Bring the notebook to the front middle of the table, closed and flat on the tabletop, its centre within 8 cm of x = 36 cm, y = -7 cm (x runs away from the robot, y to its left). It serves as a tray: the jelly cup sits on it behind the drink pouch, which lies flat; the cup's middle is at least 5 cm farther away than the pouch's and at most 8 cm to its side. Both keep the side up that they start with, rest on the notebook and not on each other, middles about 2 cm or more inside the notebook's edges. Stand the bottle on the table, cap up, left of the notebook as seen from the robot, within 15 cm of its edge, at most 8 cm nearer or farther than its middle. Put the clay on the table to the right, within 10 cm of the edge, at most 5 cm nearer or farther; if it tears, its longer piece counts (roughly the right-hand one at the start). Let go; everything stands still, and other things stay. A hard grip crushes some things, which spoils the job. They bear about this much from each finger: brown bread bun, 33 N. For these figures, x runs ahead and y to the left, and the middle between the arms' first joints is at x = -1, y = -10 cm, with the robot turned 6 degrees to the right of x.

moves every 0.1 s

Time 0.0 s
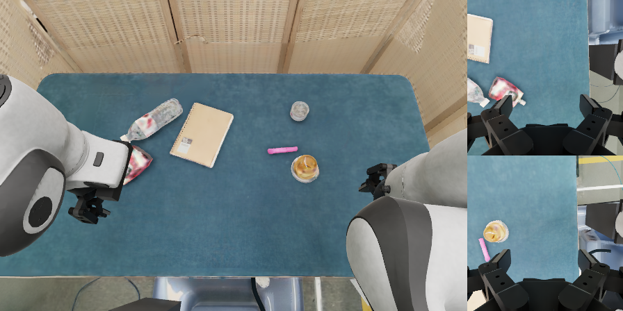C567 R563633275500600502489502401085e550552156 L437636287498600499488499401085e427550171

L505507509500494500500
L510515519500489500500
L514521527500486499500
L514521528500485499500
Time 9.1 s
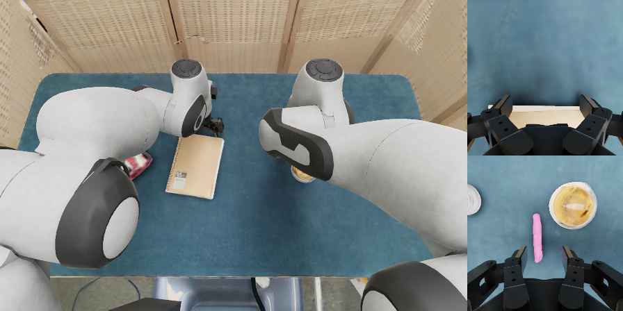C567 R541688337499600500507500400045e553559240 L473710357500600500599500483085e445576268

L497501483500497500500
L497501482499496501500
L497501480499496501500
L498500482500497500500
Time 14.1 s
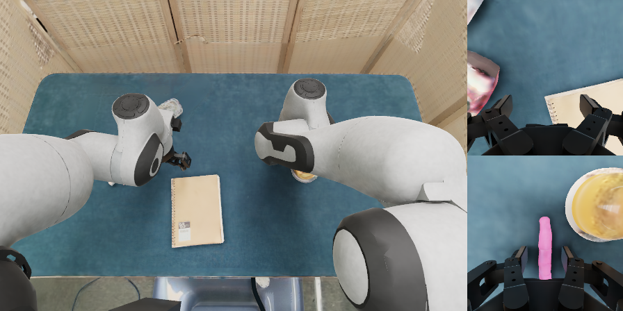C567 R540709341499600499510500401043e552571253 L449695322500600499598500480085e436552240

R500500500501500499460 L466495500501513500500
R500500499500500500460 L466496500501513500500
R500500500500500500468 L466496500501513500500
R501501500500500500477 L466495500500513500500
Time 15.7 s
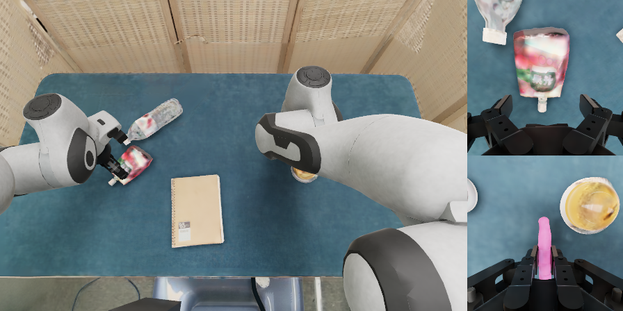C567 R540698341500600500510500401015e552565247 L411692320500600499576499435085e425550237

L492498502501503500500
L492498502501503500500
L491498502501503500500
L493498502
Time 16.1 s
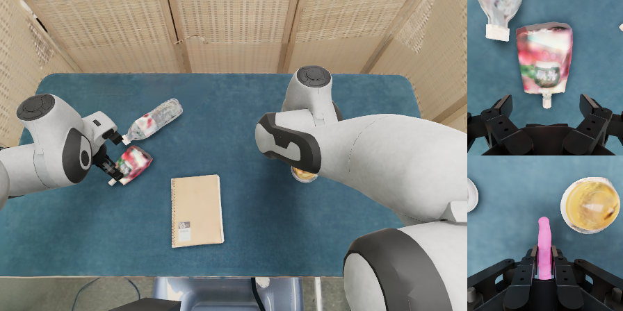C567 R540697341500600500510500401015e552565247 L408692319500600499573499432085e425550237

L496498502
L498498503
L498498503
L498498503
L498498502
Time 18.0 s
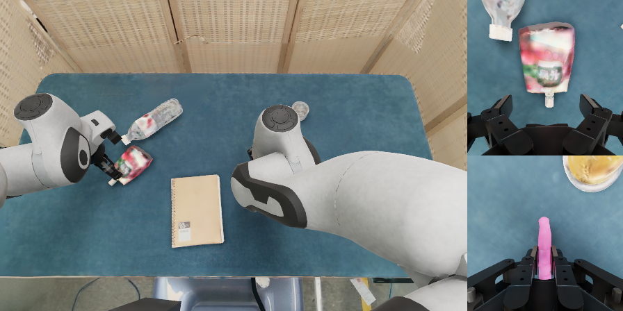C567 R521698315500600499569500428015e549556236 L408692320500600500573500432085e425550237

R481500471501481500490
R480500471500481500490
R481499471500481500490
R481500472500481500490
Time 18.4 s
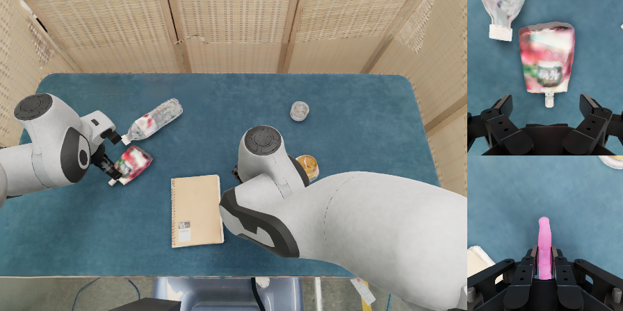C567 R513698304500600499585500448015e548554232 L408692320500600500573500432085e425550237

R482503473501482500490
R484505476501484500490
R490504484501490500490
R495508491501494500490
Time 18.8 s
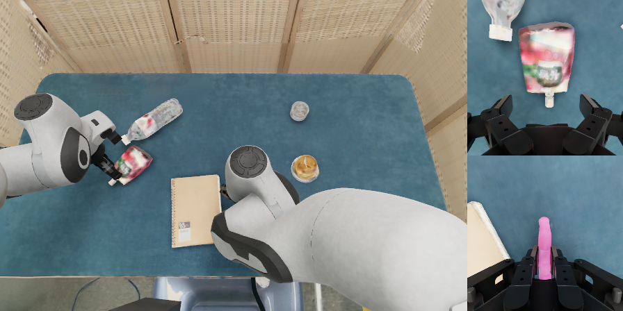C567 R506700295499600499595500469015e546553230 L408692320500600500573500432085e425550237

R497511495501495499490
R497514494500496500490
R497511495500497500490
R499507498
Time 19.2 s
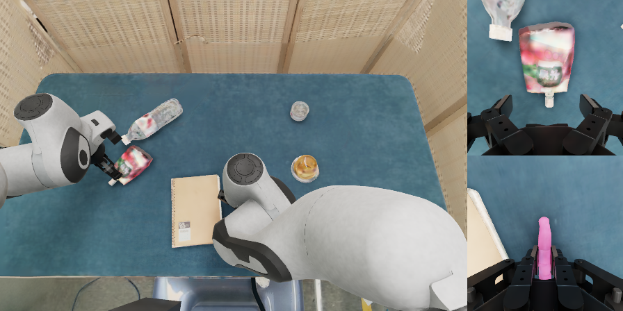C567 R504705293500600499597500474015e545555233 L408692320500600500573500432085e425550237

R499507498
R500508499
R501508500
R501508501
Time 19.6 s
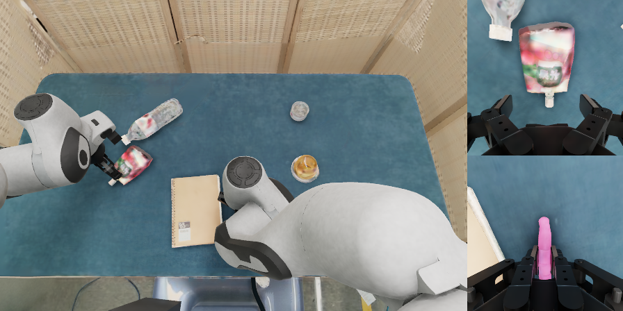C567 R504707292500600499597500474015e545556235 L408692320500600500573500432085e425550237

R499505501
hold
hold
R500501499500500500524
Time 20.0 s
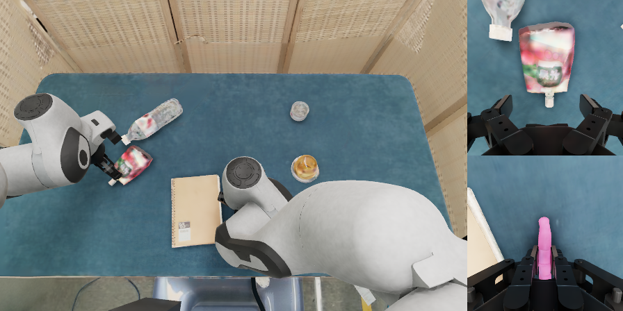C567 R504708292500600499597500474015e544557236 L408692320500600500573500432085e425550237

R500502499500500500524
R500502500500500500523
R501501500501500500515
R502500500500500499507
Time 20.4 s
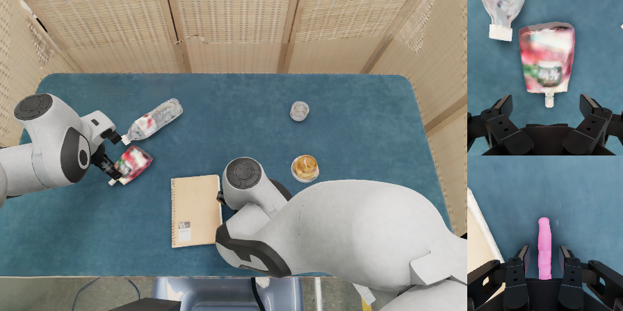C567 R504709292500600500597500474038e544557236 L408692320500600500573500432085e425550237

hold
hold
hold
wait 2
R500488500 L499510499
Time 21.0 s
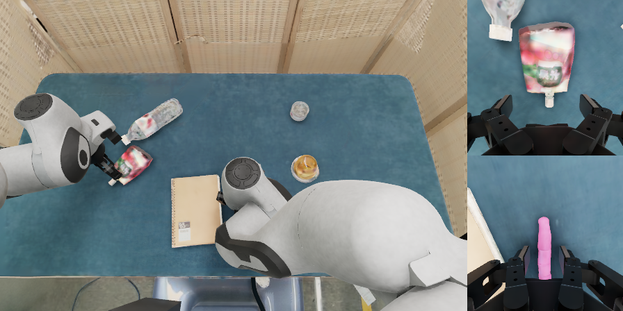C567 R504708292500600499597500474038e544556235 L408692320500600500573500432085e424551238

R500477500 L498520497500501501500
R503467501500498500500 L497530497
R505468501500497500500 L496532498
R515478507500493500540 L497528500
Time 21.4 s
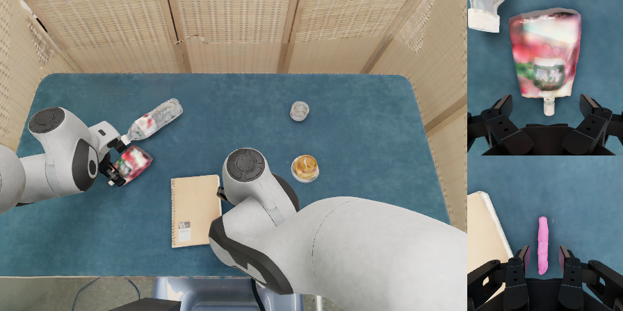C567 R506696293500600500598500478040e546551226 L407703318499600500573500431085e424554245

R523486513499488500540 L499526501
R528494517499486501540 L500519502
R527496518499486501535 L500514502
R525497516500486500526 L499506502
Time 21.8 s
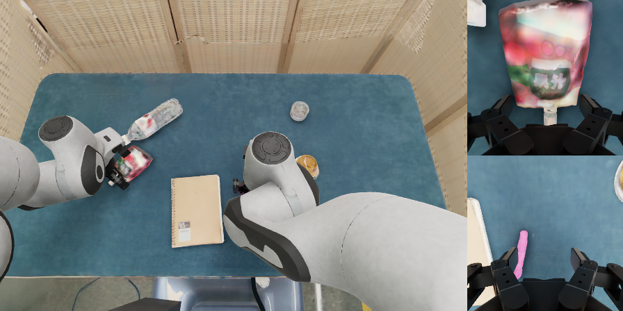C567 R518693300500600500600500498071e550550224 L407710318499600500573500431085e423558250

R525497516500486500518 L500503502
R527498518500486500509 L500501502500500500460
R528498519499486500500 L500502501500500500460
R527498519499486500500 L499502501500500500460
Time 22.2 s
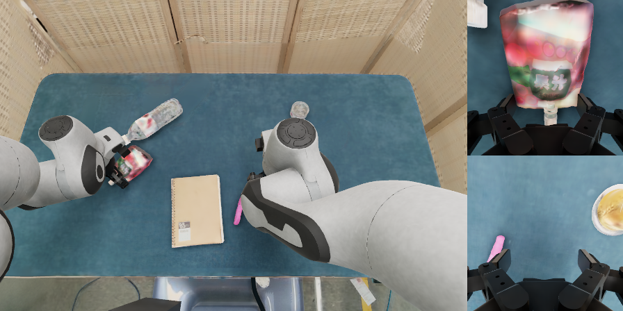C567 R528692306500600500599500516085e553550225 L407710318499600500573501431075e423558251

R527497518500486500500 L500503500500500500460
R528498517500486500500 L500496500500500500460
R528498517499486500500 L500489500500500500460
R527498519499486500500 L500474500
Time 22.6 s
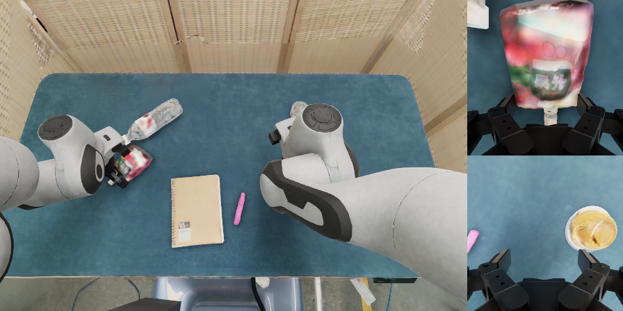C567 R541690314500600500592500539085e557551228 L407708319499600500573501431075e423557249

R526497519500486500500 L500463500
R516499511500492500500 L499473499
R513500508500493500500 L499480498
R512500509500491500500 L500483499
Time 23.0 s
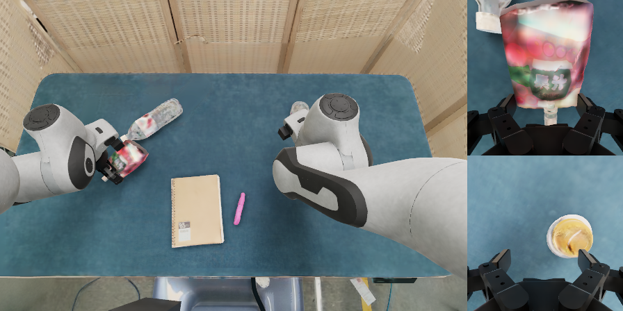C567 R548689319500600500586500552085e560553229 L407698319499600500573500431075e424552241

R517499511500492500500 L500477500
R514500508499495499500 L500481499
R508500506499496499500 L499489499
R506499506500495500500 L500492500
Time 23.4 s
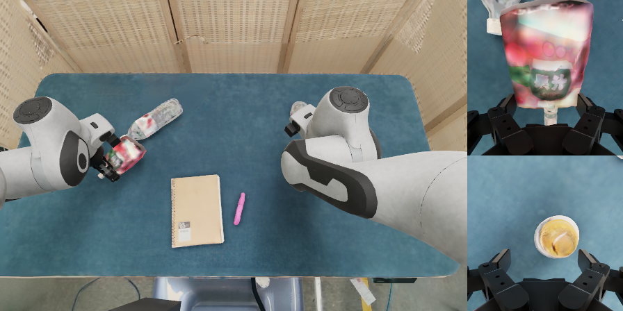C567 R552689322501600500582500558085e562553231 L407692319499600500573500431075e425550236

R508500506500496500500 L500489500
R509501505500497500500 L499489500
R505501505499496500500 L499491499
R506500505500496500500 L500492500
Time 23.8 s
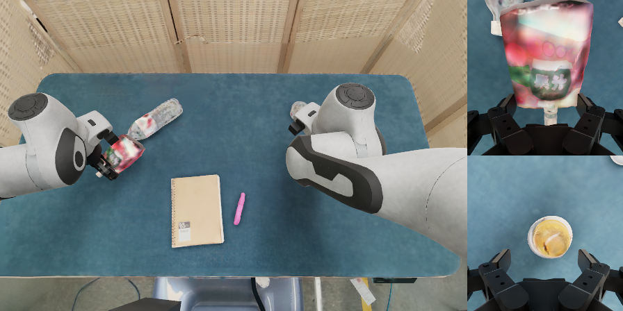C567 R555689324500600500578500562085e563554231 L407689319499600500573500431075e425549234

R507500505500497500500 L500492500
R505501503 L500493500
R502501502 L499495500
L499497500
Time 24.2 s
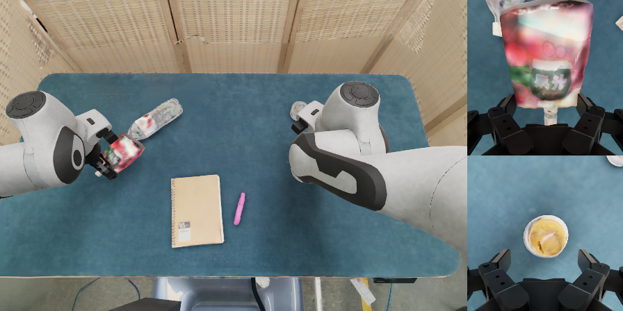C567 R557688325500600500577500564085e564554232 L407688319499600500573500431075e425548233

L499497500
L500498500
L500498500
L500498500
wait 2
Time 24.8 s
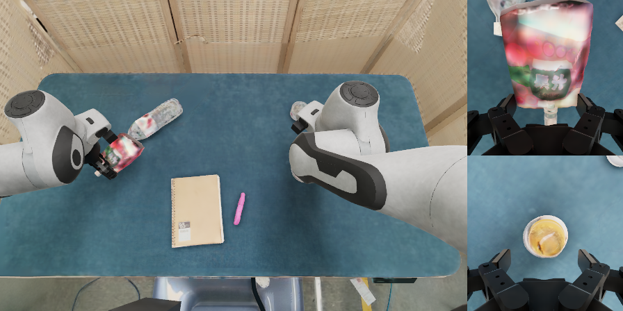C567 R557689325500600500577500564085e564554232 L407687319499600500573501431075e425548232

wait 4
L509502493500504500490
L518504486500507500490
L527505481500509499490
L527504481501509499490
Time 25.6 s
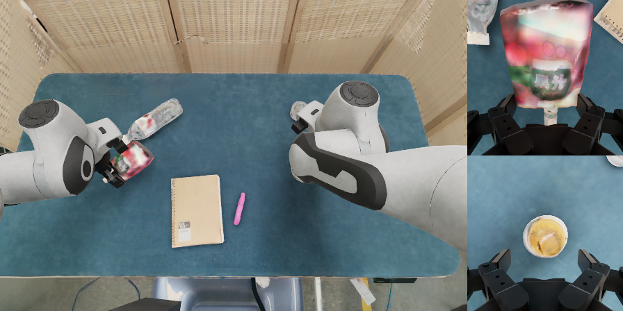C567 R557689325500600500577500564085e564554232 L415689313499600499565500424075e427547229

L525504481501509500490
L526505481501510500490
L526505481500510500490
L526505482500509500490
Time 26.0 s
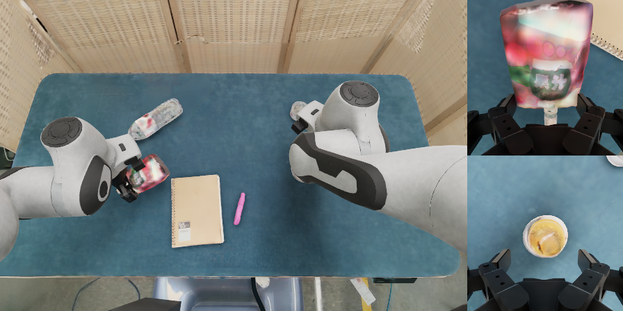C567 R557689325500600500577500564085e564555232 L425691305499600499553500415075e429546224

L526504481501509500490
L526504480501509500490
L525505480500509499490
L525505482500509499490
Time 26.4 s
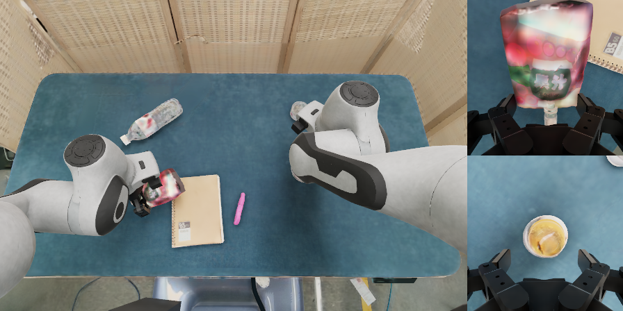C567 R557689325500600500577500564085e564555232 L435692297499600499542500409075e431545221

L526505482501509499490
L527504481501510500490
L527504480501510500490
L526504482500509500490
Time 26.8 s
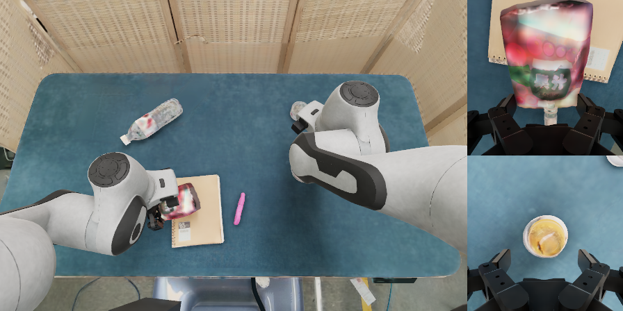C567 R557689325500600500577500564085e564555232 L447695289499600499527500404075e433544218

L526505481500509499490
L526505482500509499490
L524509483501508499490
L520511485501507500490
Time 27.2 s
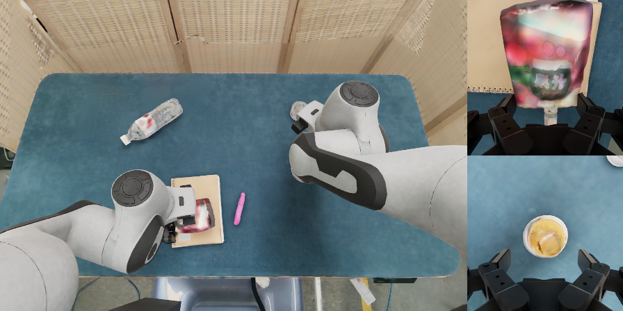C567 R557689325500600500577500564085e564555232 L457697281500600500514500401075e436544217

L513510490501504500490
L508511495500503500490
L504512498
L504514498
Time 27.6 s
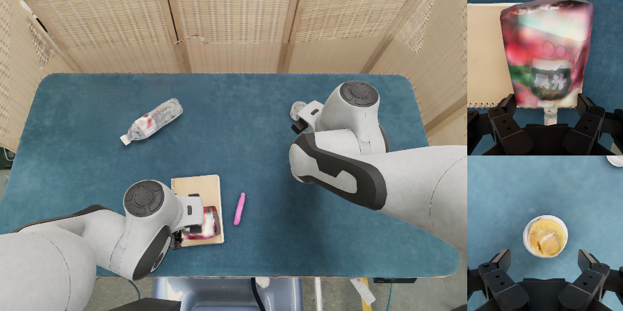C567 R557689325500600500577500564085e564555232 L460701278499600499510499400075e437545221

L504511500501501500490
L503507500
L501507500
L500508500
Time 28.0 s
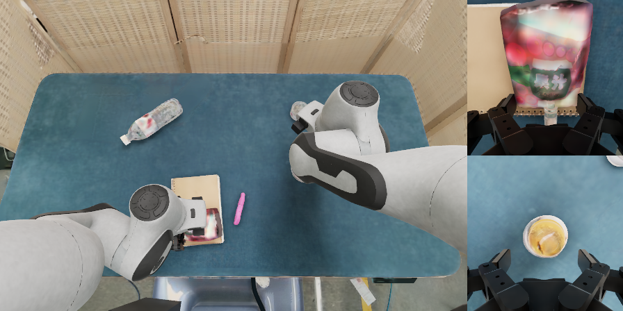C567 R557689325500600500577500564085e564555232 L462705278499600500509500400075e438547227

L500509501
L500507502
L500504501
L500503501
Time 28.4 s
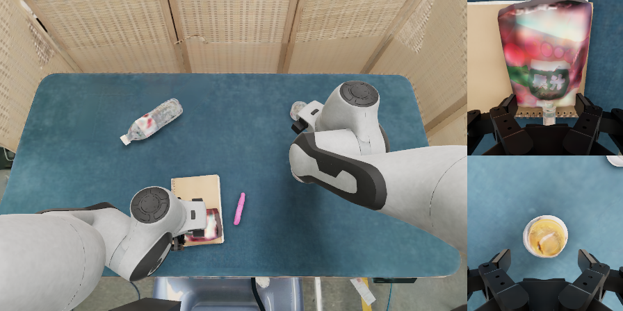C567 R557689325500600500577500564085e564555232 L461706277499600500509500400071e438547229

L500502501499500499514e501501503
L500502501499500499514
L500502501500500499514
L500502501500500500508
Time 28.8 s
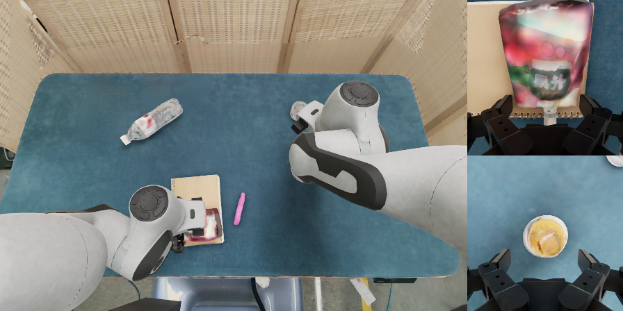C567 R557689325500600500577500564085e564555232 L462707278500600500509500400085e439548229

hold
hold
hold
hold
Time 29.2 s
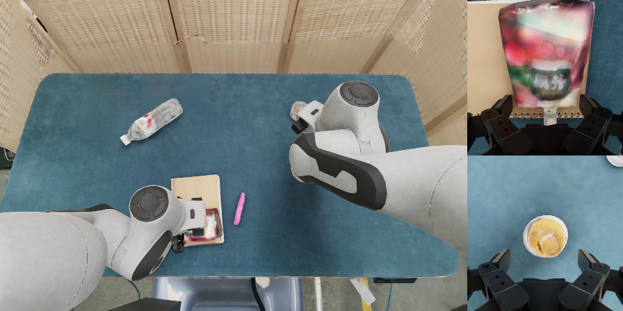C567 R557689325500600500577500564085e564555233 L461707278500600500509500400085e438547228

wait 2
R501509501 L499488499
R501519502 L498475499
R502528503500501500500 L495465502
R502530503 L493465504500499499500
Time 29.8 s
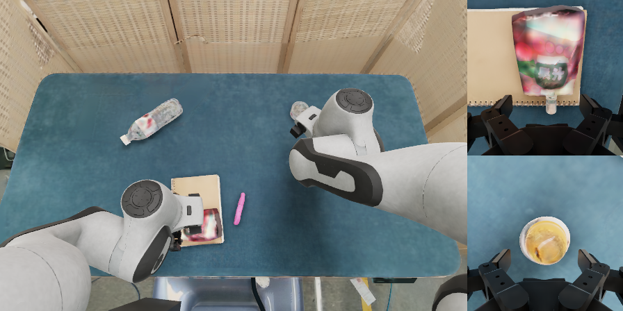C567 R558697325500600499577501564085e566558237 L460697279500600500509500400085e436544216

R501525502 L489478515500496497500
R500522501 L486487523500494495500
R500516501 L483495530500494495500
R501512501 L484496530500494495500
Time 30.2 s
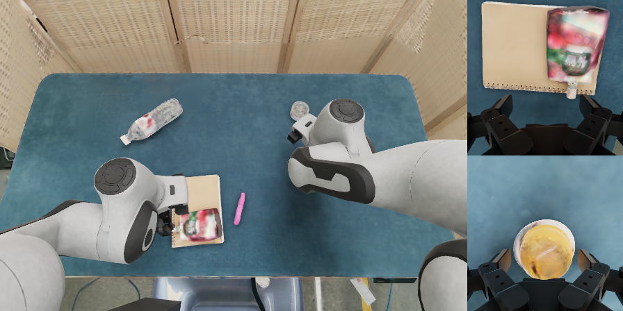C567 R558705325500600499577500564085e568562243 L454691289506600502518500402085e434544214

R501505501 L485497530501494495500
R501502501 L485497529501494494500
R500500501500501500476 L484497530501494494500
R500501500500501500476 L485497530501494494500
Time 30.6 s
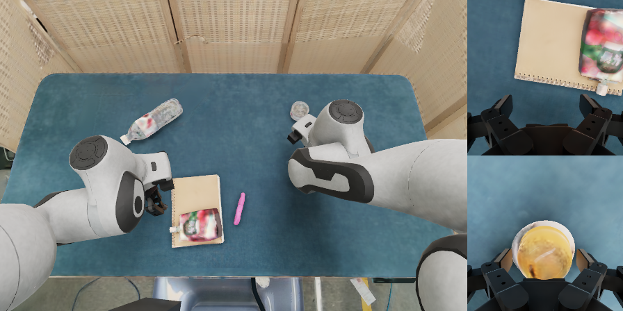C567 R558706325500600499578500563077e568563244 L448690302514599504527501404085e433545221

R500501500500500500479 L485496530501494495500
R500500500500500500488 L485497530501494495500
R500501500 L485496530501494495500
R500504500 L485496530502494494500
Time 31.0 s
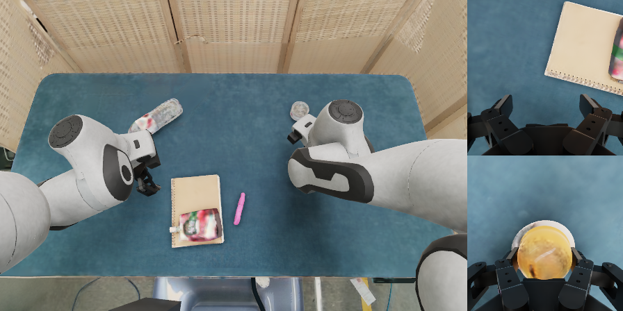C567 R558706325500600499578500563060e568563244 L441688315520598508537500407085e432547228

R500505500 L486496530502494494500
R500506500 L485497530502494495500
R500500500 L485497531502494495500
R500495500 L485497531502494495500
